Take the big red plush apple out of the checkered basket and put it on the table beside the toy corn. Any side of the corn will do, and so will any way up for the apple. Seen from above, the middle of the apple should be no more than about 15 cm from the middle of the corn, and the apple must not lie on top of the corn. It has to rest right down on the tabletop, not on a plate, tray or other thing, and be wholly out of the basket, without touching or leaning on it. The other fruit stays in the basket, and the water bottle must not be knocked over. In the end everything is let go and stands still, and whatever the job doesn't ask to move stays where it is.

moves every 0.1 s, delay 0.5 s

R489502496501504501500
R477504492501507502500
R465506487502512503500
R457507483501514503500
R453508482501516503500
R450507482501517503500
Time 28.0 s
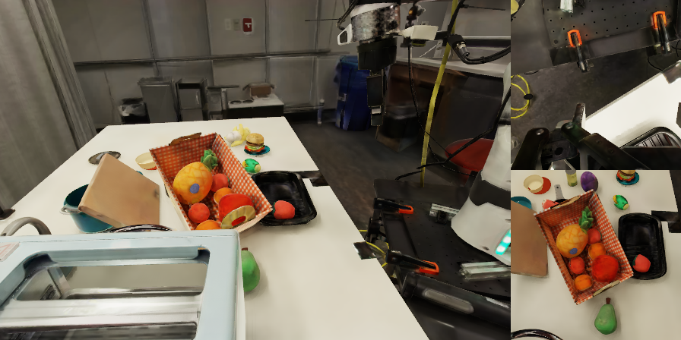C528 R571556396519597487456497410089e663453357

R449506482501518503500
R448505481500518503500
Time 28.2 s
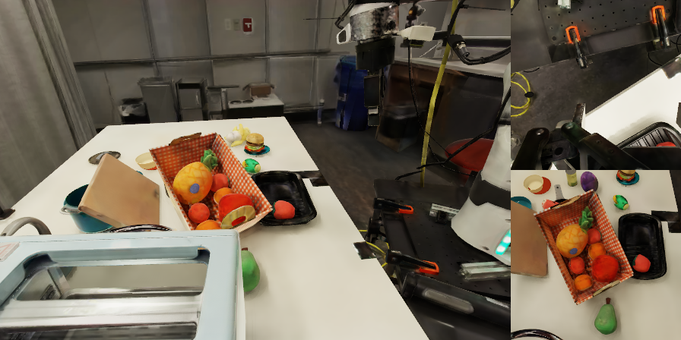C528 R568556395517598488454497411089e662453357

R448505481500519503500
R448505481500519503500
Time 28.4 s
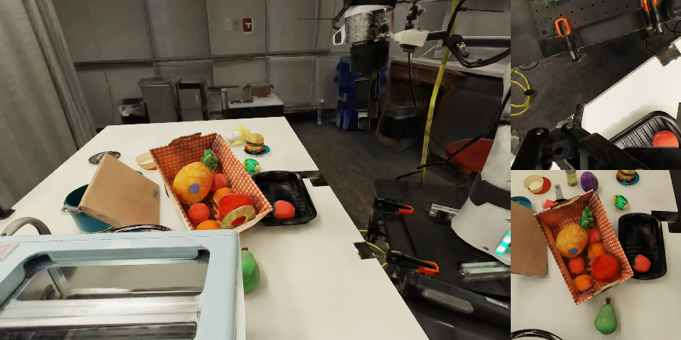C528 R563557393514598489448497415089e659452357

R449505481501520504500
R449505481501520504500
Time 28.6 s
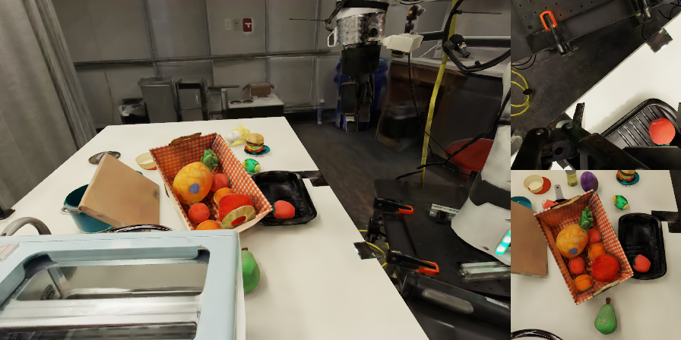C528 R557559391511599489441497419089e655450358

R449505481501520504500
R449505480500520504500
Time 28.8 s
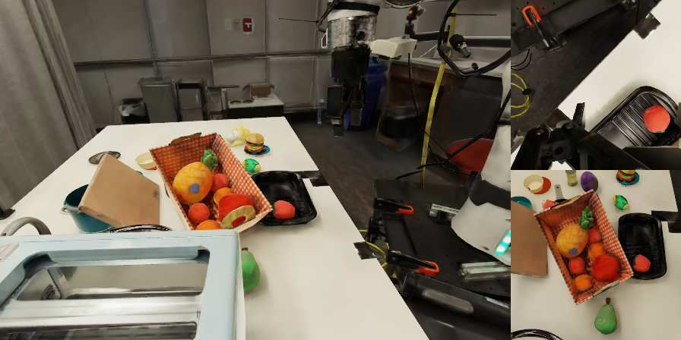C528 R550560389508599490435497424089e651449359

R448506480500520505500
R448506481500520505500
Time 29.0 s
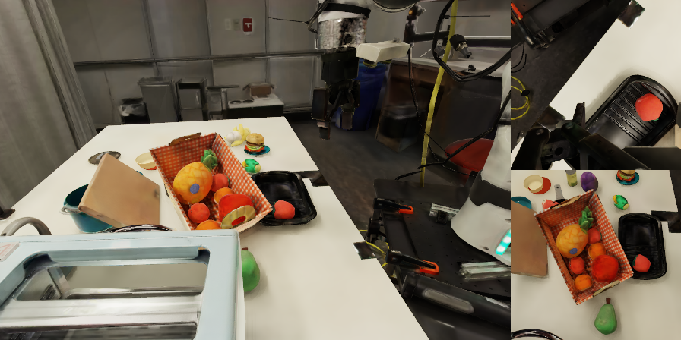C528 R543561387505599490428497431089e646448360

R448507481500519505500
R449507482500519504500
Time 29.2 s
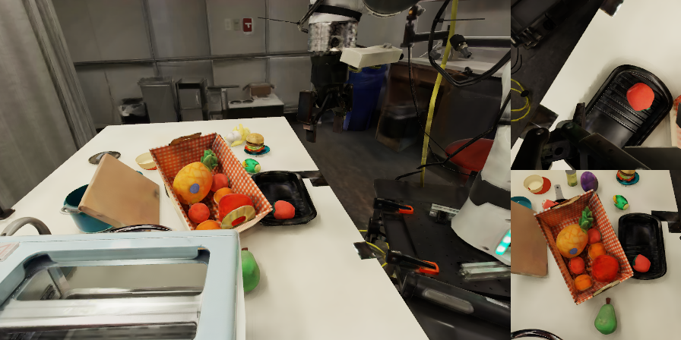C528 R537562385501600492422496438089e642447360

R449508483501519504500
R449508485501519504500
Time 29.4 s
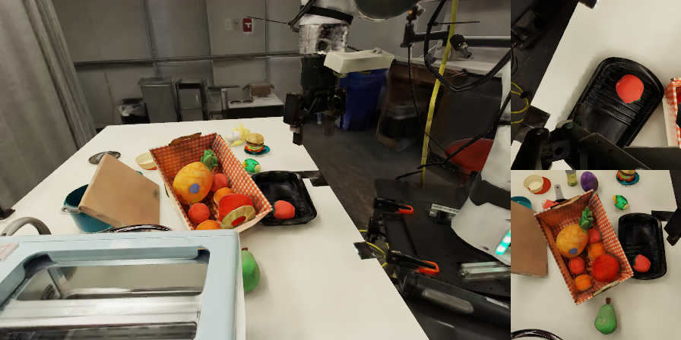C528 R530563382498600494416495445089e637447361

R449510487502518503500
R451511489502517503500
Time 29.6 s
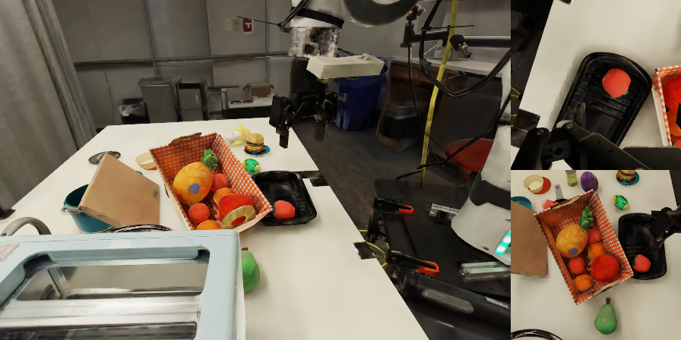C528 R523564380495600495412493453089e633446362

R462509494502512502500
R466510496501510502500
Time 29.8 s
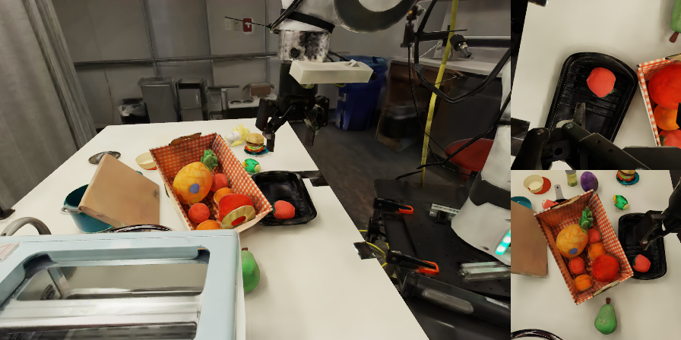C528 R517565377492600496408491462089e628446362

R470509498501509502500
R471508499502509502500
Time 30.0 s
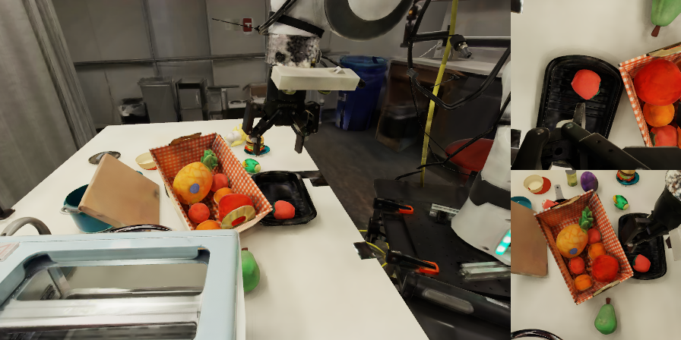C528 R510566374489599498405489470089e623447363

R474507498502508502500
R478508498501506502500
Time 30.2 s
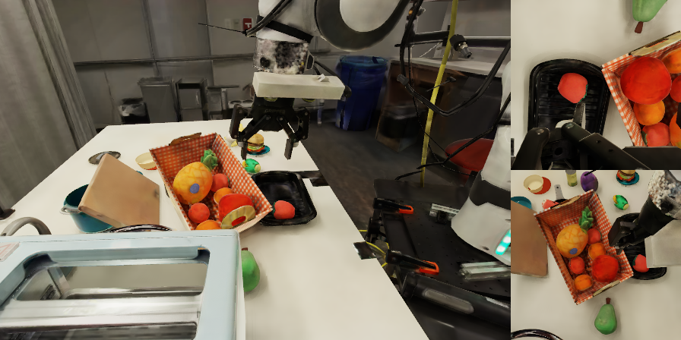C528 R505568372487599500403488478089e618447365

R482508498501505501500
R485508500501504501500
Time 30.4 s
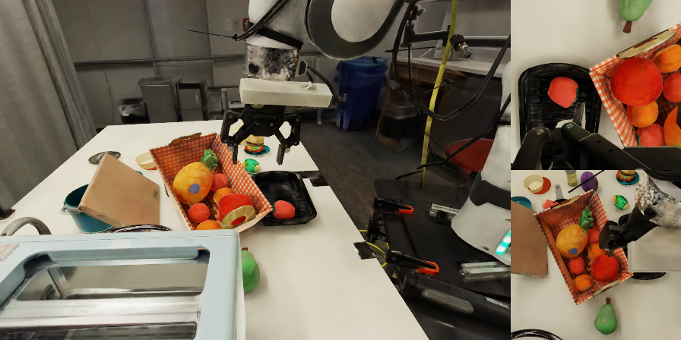C528 R501569371487599500403487482089e613448366

R486507500501503501500
R486507499501503501500
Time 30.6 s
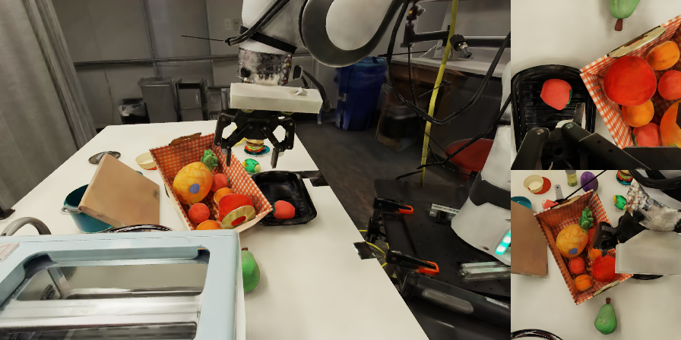C528 R498571370486599502402486486089e610449367

R487507499501503501500
R488505499
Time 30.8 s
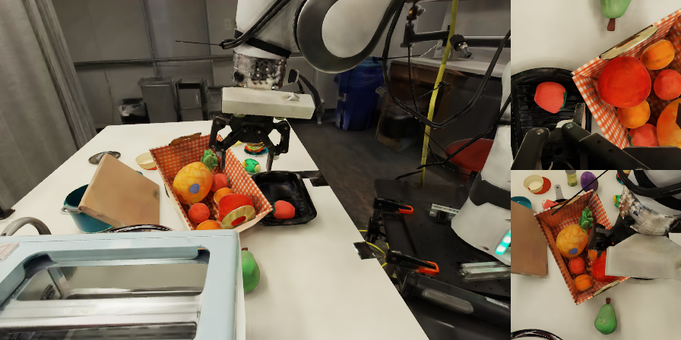C528 R495572370485599502402486488089e608450367

R490503499
R491500499
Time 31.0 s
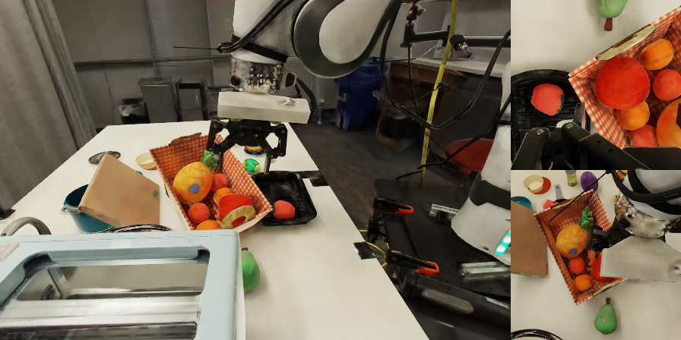C528 R494574370485599503402486490089e606450368

R492499499
R493498499
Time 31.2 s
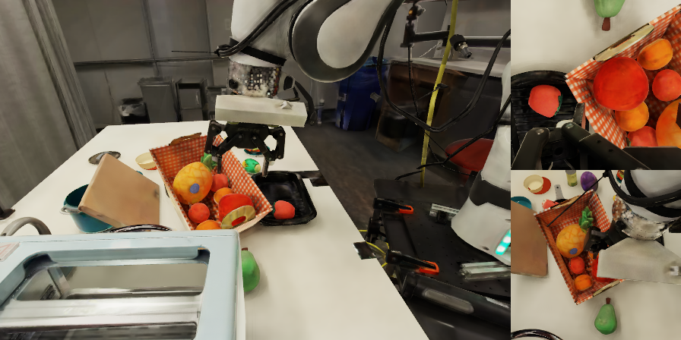C528 R493575370485599503402486491089e605451368

R493498499
R494499499
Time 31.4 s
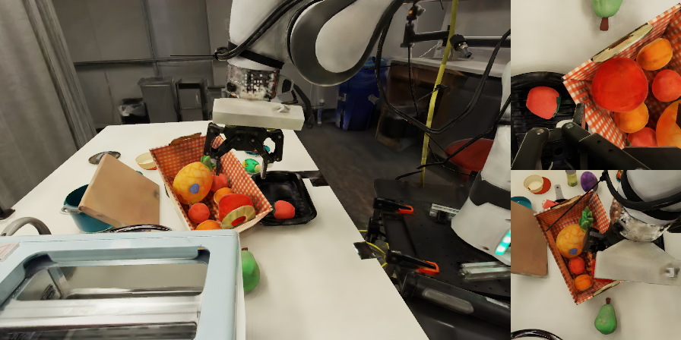C528 R493576370485599503401486491089e604451369

R496500499
R498501500
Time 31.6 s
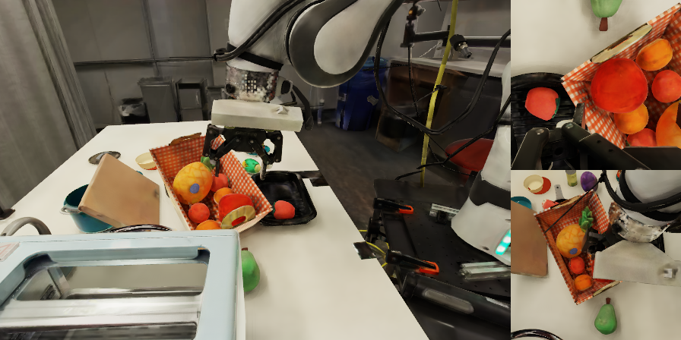C528 R492576370485599503401486491089e603451369

hold
hold
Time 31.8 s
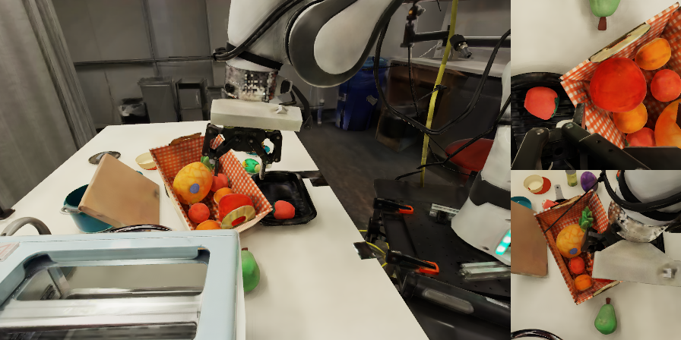C528 R492576370485599504401485492089e603451369

hold
hold
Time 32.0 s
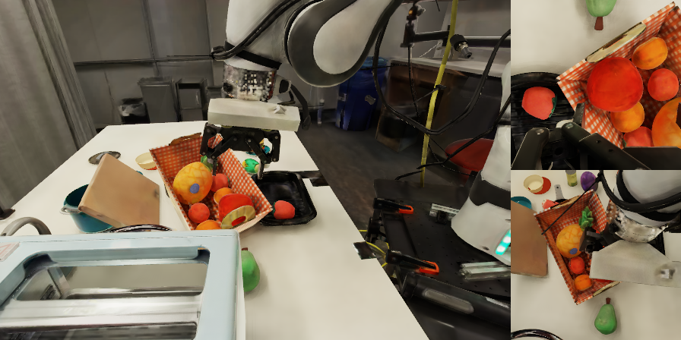C528 R491575369484599504401485492089e603451369

hold
hold
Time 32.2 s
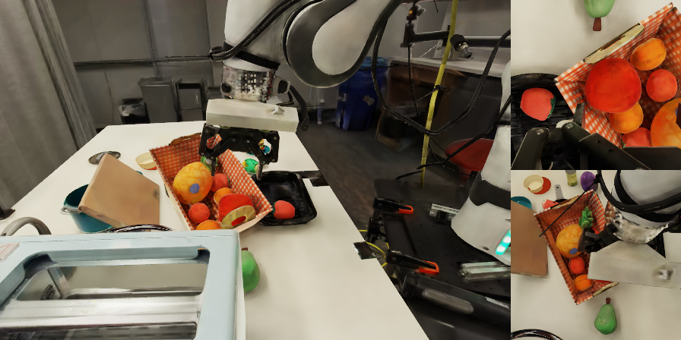C528 R490576369484599504401485492089e602452369

hold
hold
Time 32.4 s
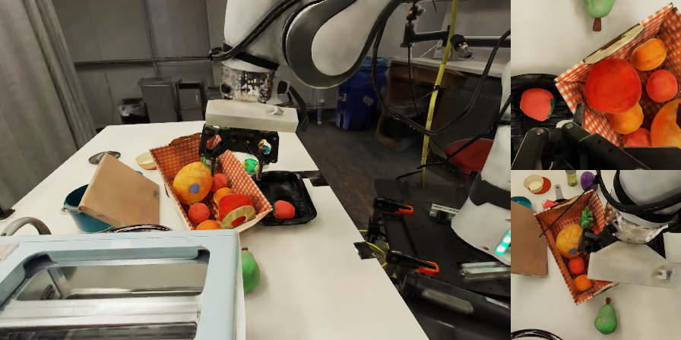C528 R490576369485599504401485492089e602452369

hold
R501510502500499500500
R502521505500498500500
R501534506
R500542505499497500500
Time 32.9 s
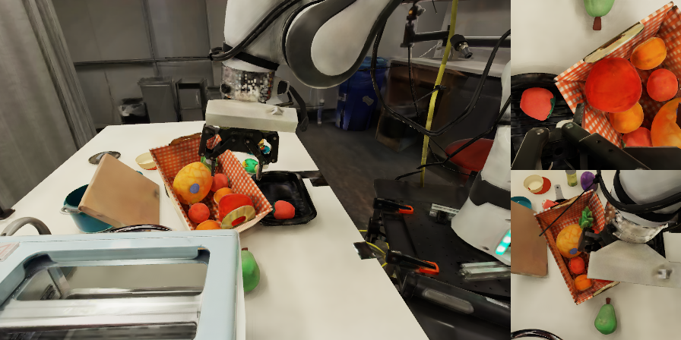C528 R490576370485599504401485492089e602452369

R500537503
R499533501
R498526500
R498521499
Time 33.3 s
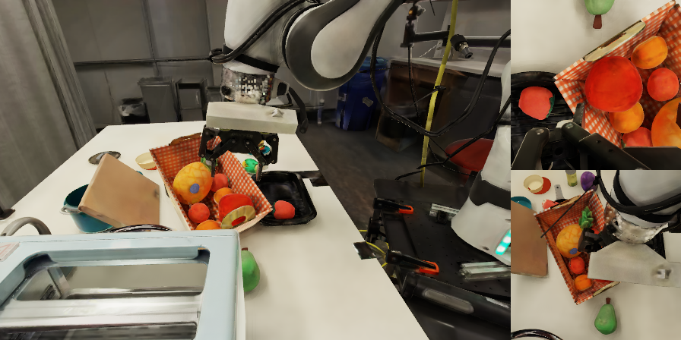C528 R490578370484599504402485492089e601452370

R497515499
R497513499
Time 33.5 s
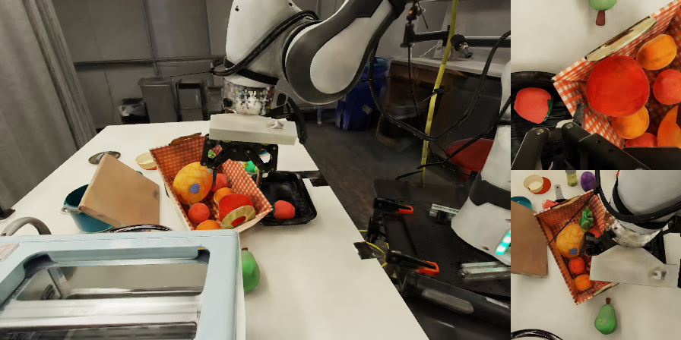C528 R490583371484599504402485490089e598454371

R496511500
R496511500
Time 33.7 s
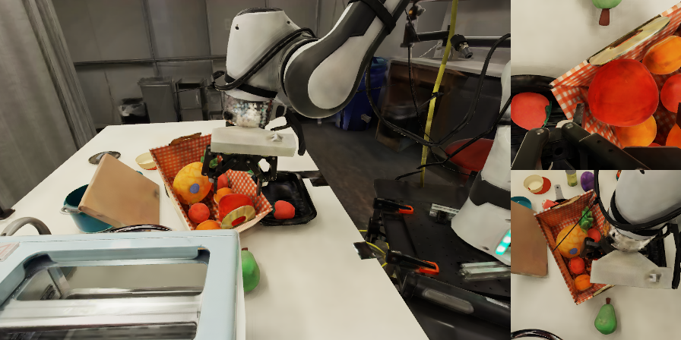C528 R490588372485599503402485490089e594455372

R496510500
R496510500
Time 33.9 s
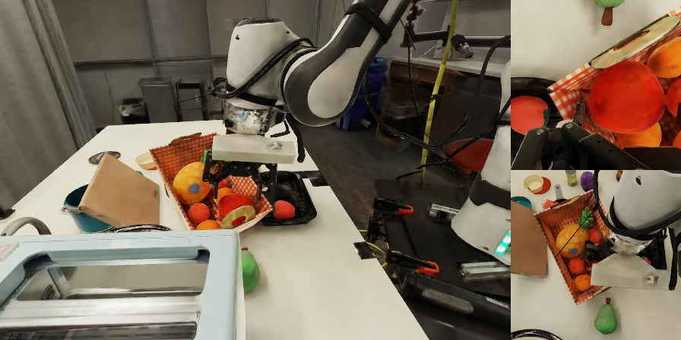C528 R490592372485599503402485489089e592456373

R497510500
R497509500
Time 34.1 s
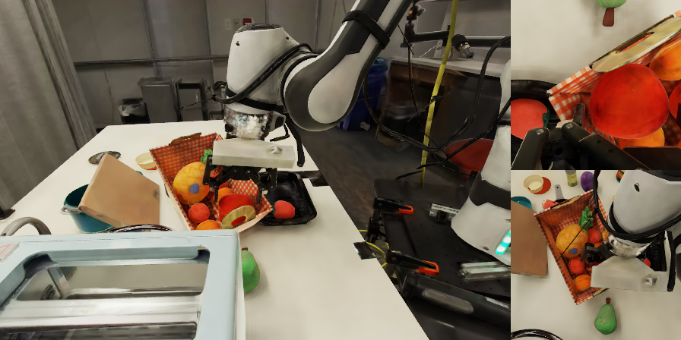C528 R490593372485599503402485489089e591457373

R497508500
R498506500
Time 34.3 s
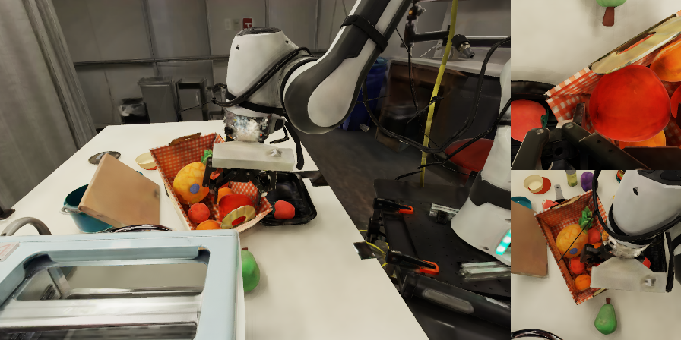C528 R490595372485599503402485489089e590458373

R498504500
R498503500
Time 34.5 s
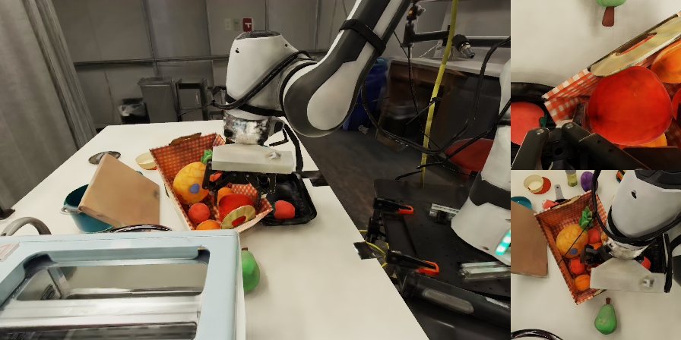C528 R489596372485599503402485489089e589458374

R498502500
R499502500
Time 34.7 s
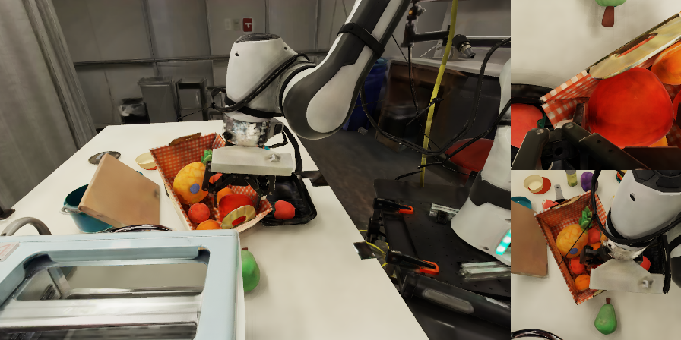C528 R489597372485599503402485489089e588459374

R499502500
hold
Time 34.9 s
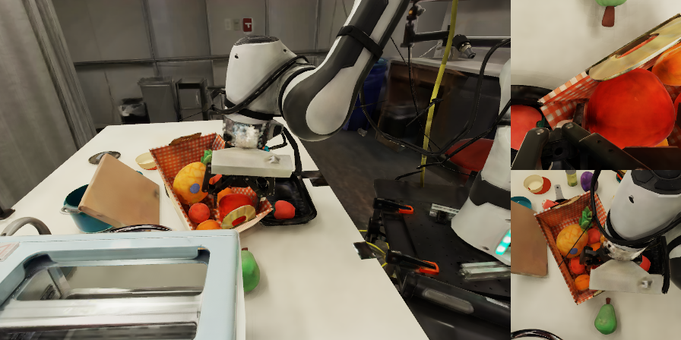C528 R489597372485599503402485489089e588459374

hold
hold
hold
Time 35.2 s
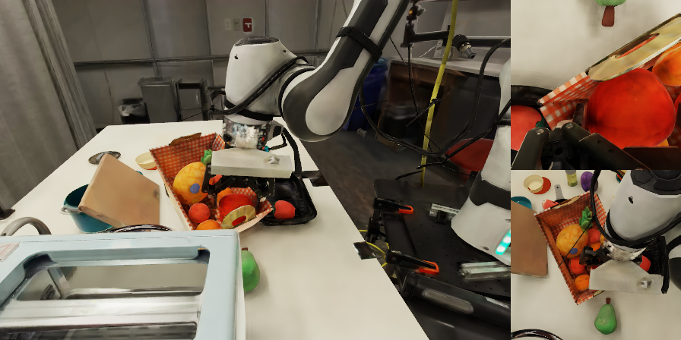C528 R489598372485599503402485489089e588459374

hold
R500499500500500500460
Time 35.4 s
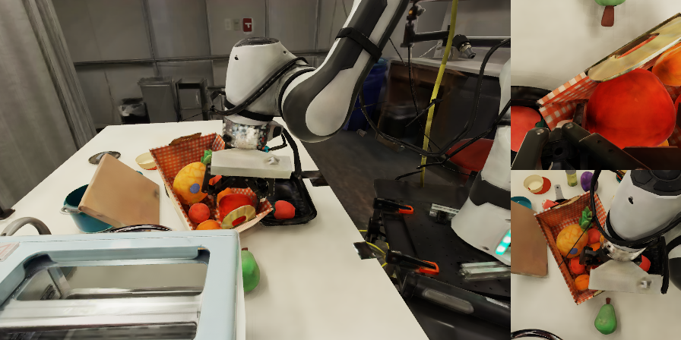C528 R489598372484599503402485489089e587459374

R500499500500500500460
R500499500500500500460
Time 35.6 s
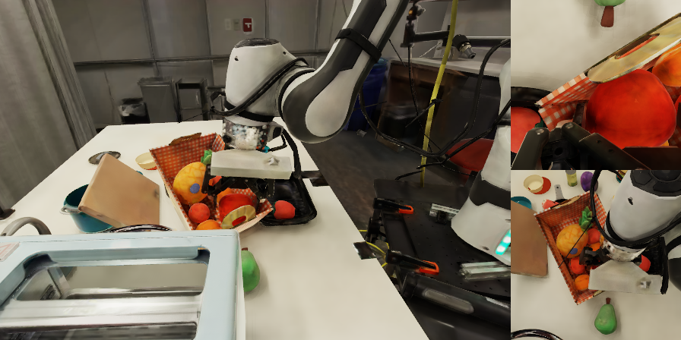C528 R489598372484599503402485489089e587459374

R501500500500500500460
R501500500500500500460
R501500500500500500460
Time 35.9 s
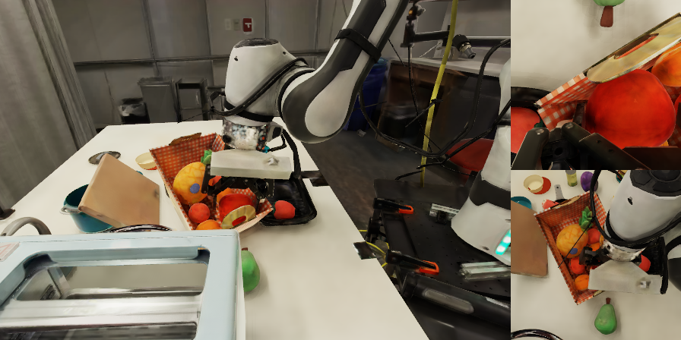C528 R489598372484599503402485489088e587459374

R501500500500500500460
hold
